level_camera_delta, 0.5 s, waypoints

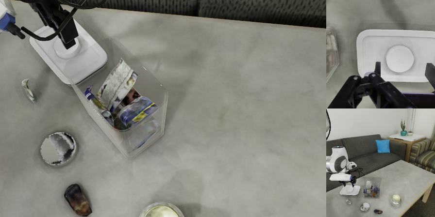R -203 495 414, 1 100 2, -66 -1 75, 70. Camera 579, -1 89 45, 100 1 0

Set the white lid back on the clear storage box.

R501549504497501501499
